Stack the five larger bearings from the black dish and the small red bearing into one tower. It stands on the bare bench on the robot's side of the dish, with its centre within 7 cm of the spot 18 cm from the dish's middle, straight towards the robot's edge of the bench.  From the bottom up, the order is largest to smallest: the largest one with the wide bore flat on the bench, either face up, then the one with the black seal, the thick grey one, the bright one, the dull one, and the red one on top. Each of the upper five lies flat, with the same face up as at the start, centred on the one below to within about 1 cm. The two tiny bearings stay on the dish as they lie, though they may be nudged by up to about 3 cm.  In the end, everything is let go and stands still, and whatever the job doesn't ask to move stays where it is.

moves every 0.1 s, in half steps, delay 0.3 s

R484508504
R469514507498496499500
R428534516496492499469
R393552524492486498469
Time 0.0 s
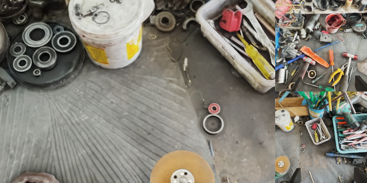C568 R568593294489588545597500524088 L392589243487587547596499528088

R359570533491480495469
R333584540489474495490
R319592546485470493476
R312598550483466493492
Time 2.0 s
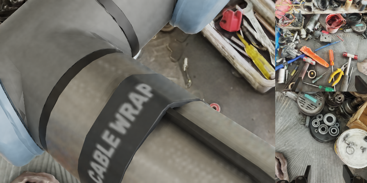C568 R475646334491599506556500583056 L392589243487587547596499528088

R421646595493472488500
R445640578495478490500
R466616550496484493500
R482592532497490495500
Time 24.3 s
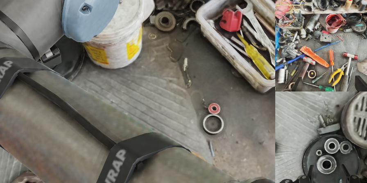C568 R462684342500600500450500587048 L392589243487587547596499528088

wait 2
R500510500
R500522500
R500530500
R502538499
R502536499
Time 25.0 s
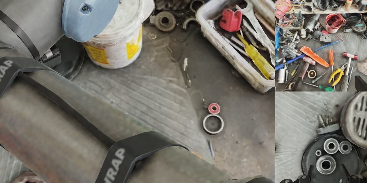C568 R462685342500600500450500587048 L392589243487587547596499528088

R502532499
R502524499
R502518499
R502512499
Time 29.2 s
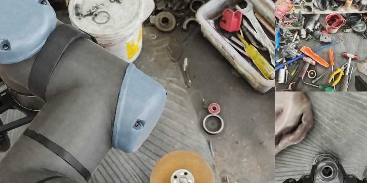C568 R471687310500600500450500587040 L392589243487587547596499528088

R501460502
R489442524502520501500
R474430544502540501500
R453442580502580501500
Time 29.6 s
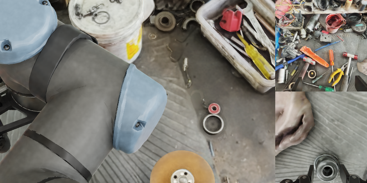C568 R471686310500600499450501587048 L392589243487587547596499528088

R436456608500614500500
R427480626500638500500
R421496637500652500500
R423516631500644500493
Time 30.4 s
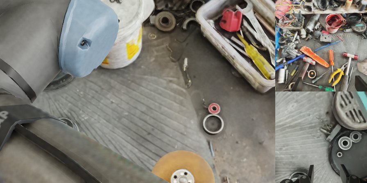C568 R458679332500600500529500596048 L392589243487587547596499528088

R491526522500522500500
R497514511500512500500
R498506506
R499502504
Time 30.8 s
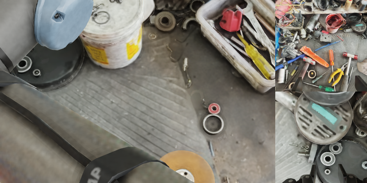C568 R453683339500600500554500584040 L392589243487587547596499528088

hold
hold
hold
hold
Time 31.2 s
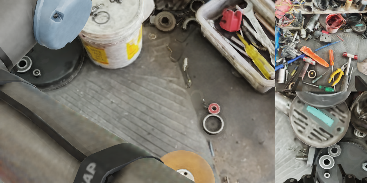C568 R453684340499600500556500583038 L392589243487587547596499528088

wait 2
R502512499
R504522499
R504532499
R505538497
R503536497
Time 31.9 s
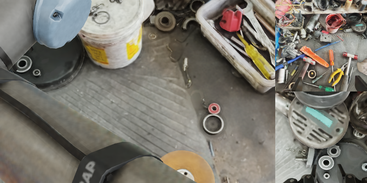C568 R453684340499600500556500583038 L392589243487587547596499528088

R503532497
R502524499
R501518498
R501512498
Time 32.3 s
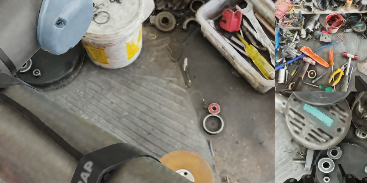C568 R453689340499600500556500583038 L392589243487587547596499528088

R501508498
R501504498
hold
hold
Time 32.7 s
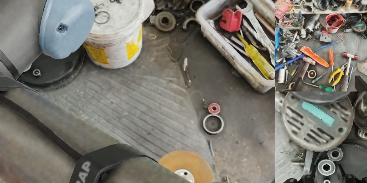C568 R453690340499600500556500583038 L392589243487587547596499528088

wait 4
R500500500501500498463
R500500500501500498463
R500500500501500498463
R500498500
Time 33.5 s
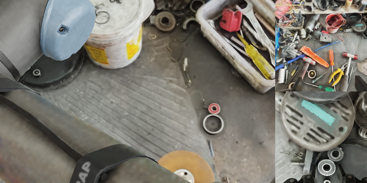C568 R454691340500600500556500583038 L392589243487587547596499528088

R498480501500500500470
R498462501500500500470
R504442480499496502470
R508422461499492502490
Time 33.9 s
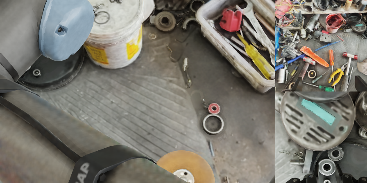C568 R454691340501600500556500583031 L392589243487587547596499528088

R530420415499484502490
R553428372499476502490
R581444349500470500490
R598458340500466500490
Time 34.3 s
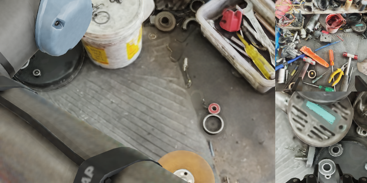C568 R454684337500600500555500584031 L392589243487587547596499528088

R599488365500470500490
R593514392500476500490
R568530428499484502490
R544536457499490502490
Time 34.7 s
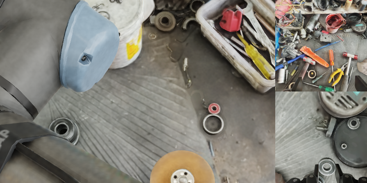C568 R464678319501600500544500590031 L392589243487587547596499528088

R523532478
R512524489
R504514495
R503508497
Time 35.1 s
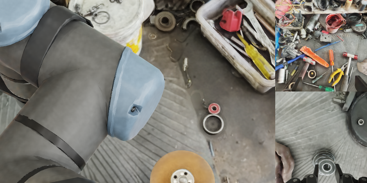C568 R471682311501600500538500592031 L392589243487587547596499528088

R501506496
R501504498
hold
hold
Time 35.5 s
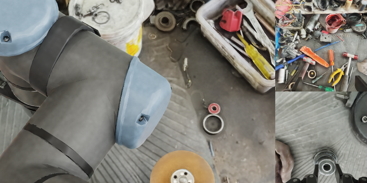C568 R472683311500600500538500593031 L392589243487587547596499528088

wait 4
R502500501500500500514
R502498501500500500512
R502498501500500500512
R500496500500500500512
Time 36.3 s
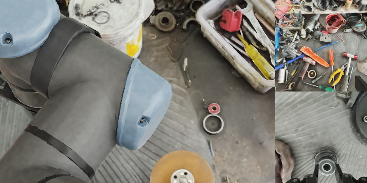C568 R472683310500600499537501593031 L392589243487587547596499528088

R499482502500500500512
R499468504
R481458536502496501500
R461452566502492501500
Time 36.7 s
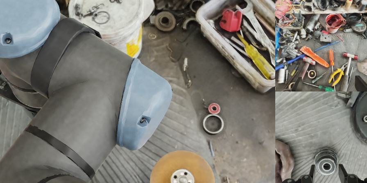C568 R472684310500600499537501593043 L392589243487587547596499528088

R438462609502484501500
R421480643500476500500
R409496663500472500500
R406510672500470500500
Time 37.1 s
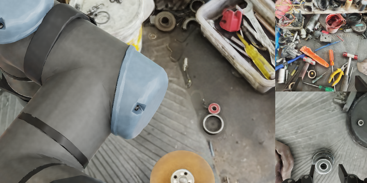C568 R469679315500600500535500594043 L392589243487587547596499528088

R415526656500474500494
R426538636500478500494
R448542597500484500494
R466544563500490500490
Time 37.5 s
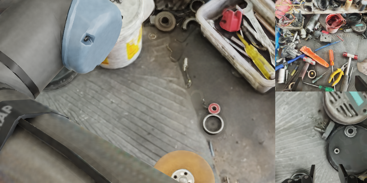C568 R458678334500600500524500597043 L392589243487587547596499528088

R481534536
R490522518
R495512509
R496506505
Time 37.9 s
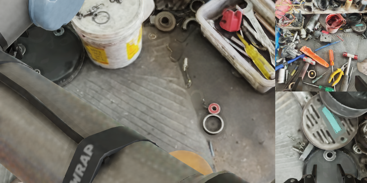C568 R452683345500600500518500598037 L392589243487587547596499528088

R497502503
hold
hold
hold
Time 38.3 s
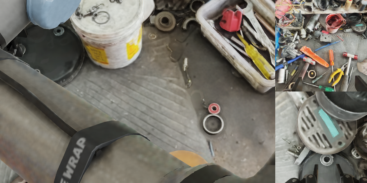C568 R452685346500600499518500598033 L392589243487587547596499528088

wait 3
R500512500
R500522500
R500532500
R500538500
R502536499
R502532499
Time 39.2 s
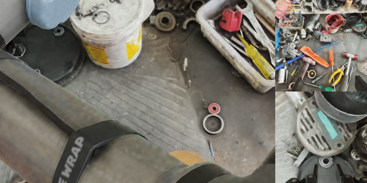C568 R451686346500600500518500598033 L392589243487587547596499528088

R502524499
R502518499
R502514499
R502510499
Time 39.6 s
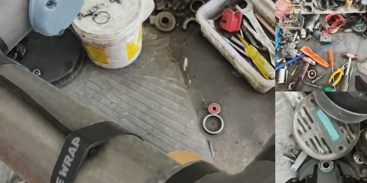C568 R451690347500600500518500598033 L392589243487587547596499528088

R502506499
R502504499
R502504499
R501504498
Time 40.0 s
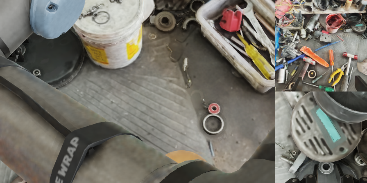C568 R451691347500600500518500598033 L392589243487587547596499528088

R501502498
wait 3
R500498500500500500468
R500498500500500500468
R500496500500500500468
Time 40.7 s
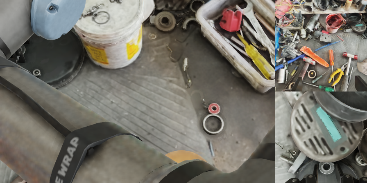C568 R452692346500600500518500598033 L392589243487587547596499528088

R501496498
R506480495500502500474
R508462494500504500474
R518444455502528501474
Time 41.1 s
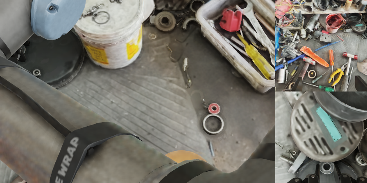C568 R452692346500600500518500598027 L392589243487587547596499528088

R525430418502552501490
R542426373502590501490
R557426340502620501490
R577436327500634500490
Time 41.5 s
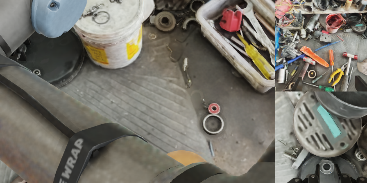C568 R453687344500600499524500597027 L392589243487587547596499528088

R593446323500640500490
R594474349500620500490
R587500376500598500490
R565520417502564501490
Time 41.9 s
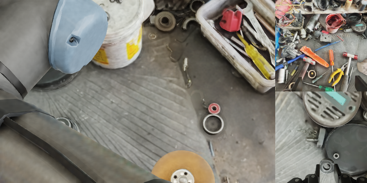C568 R461679325501600500567500575027 L392589243487587547596499528088

R540532449501540502490
R523530473501520502490
R510524488501510502490
R504514495
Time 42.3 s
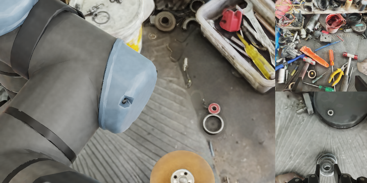C568 R470679311501600500590500544027 L392589243487587547596499528088

R501508498
R499504498
hold
hold
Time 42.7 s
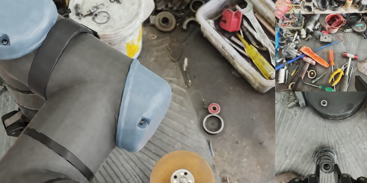C568 R472682310500600500591500541027 L392589243487587547596499528088

hold
hold
hold
hold
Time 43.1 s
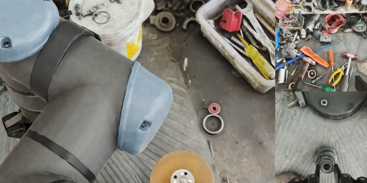C568 R472682309500600500591500540027 L392589243487587547596499528088

R500498500499500498514
R500498500499500498508
R500498500499500498508
R499496502500500500508
R501482502500500500508
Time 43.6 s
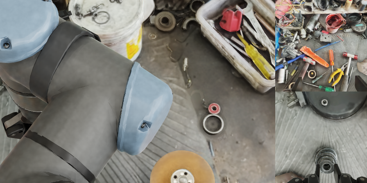C568 R472682309500600500591500541027 L392589243487587547596499528088

R503468503
R543460511504508501500
R580454518505514504500
R633466530507526504500
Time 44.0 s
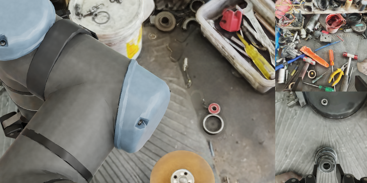C568 R472682309501600499591500541034 L392589243487587547596499528088

R675482536510534503500
R700496543511542503500
R716508546513548504500
R720518545516550503500
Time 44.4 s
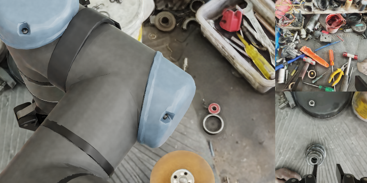C568 R482677312500600501594500534034 L392589243487587547596499528088

R721524544516550503500
R699532539514542502500
R676540534510534501500
R627542523508524502500
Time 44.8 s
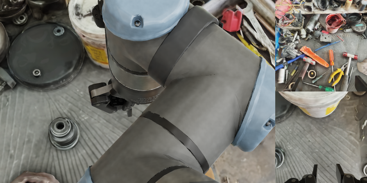C568 R507678317499600507599499515034 L392589243487587547596499528088

R585544515504516501500
R550534507504510501500
R529524502
R516516501
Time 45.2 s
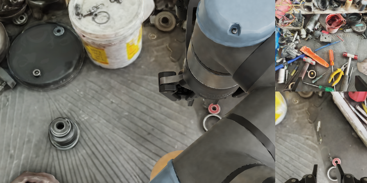C568 R526682321500599511600500502034 L392589243487587547596499528088

R510508501
R506506500
R504504499
R504502499
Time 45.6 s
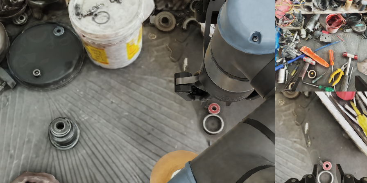C568 R529685322500599512600500500034 L392589243487587547596499528088

hold
hold
hold
hold
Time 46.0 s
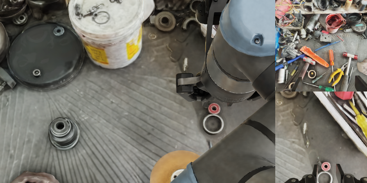C568 R530686322500599512600500499034 L392589243487587547596499528088

hold
R500500500498516499500
R500500500496532501500
R504504501491564502500
R503508503487592502500
R505516504484616506494
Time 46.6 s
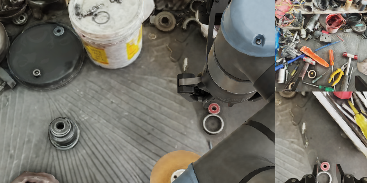C568 R530686321501599512600500496034 L392589243487587547596499528088

R507522504483630507494
R505524504485620508494
R505524504487604509490
R503518503492572506500
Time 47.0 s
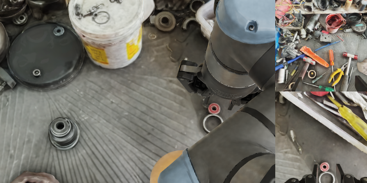C568 R531687322503600506591500458034 L392589243487587547596499528088

R501512502494546505500
R499508502497524503500
R499504502499512502500
hold
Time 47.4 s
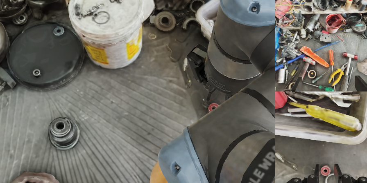C568 R532689322501600500567500426027 L392589243487587547596499528088

hold
hold
hold
hold
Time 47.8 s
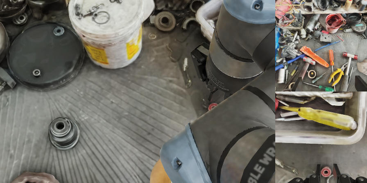C568 R532690322500600500563500423025 L392589243487587547596499528088

hold
R499504498
R499510498
R499514498
R499516498
R499514498
R499512498
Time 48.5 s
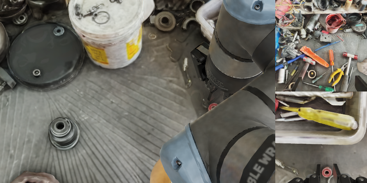C568 R532690322500600500563500423025 L392589243487587547596499528088

R499508498
R499506498
hold
hold
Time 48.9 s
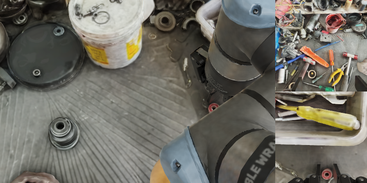C568 R531692322500600500563500423025 L392589243487587547596499528088

hold
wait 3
R500498500498500499476
R501498502498500499476
R502498501498500499476
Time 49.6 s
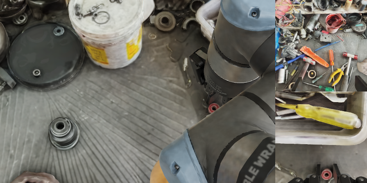C568 R531693322500600500563500423025 L392589243487587547596499528088

hold
R501498502500500500483
R501496502500500500483
R501490502502500501483
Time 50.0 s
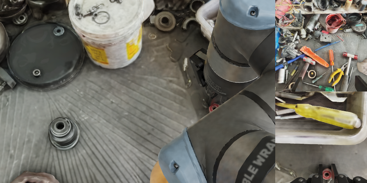C568 R531693322500600499564499423018 L392589243487587547596499528088

R501484502
R501480502
R501478502
R501482502
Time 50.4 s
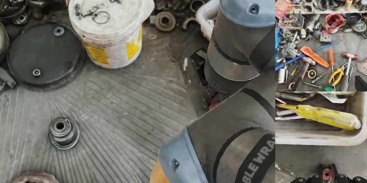C568 R532692322500600499564499423018 L392589243487587547596499528088

R501488502
R500492500
R500494500
R500496500
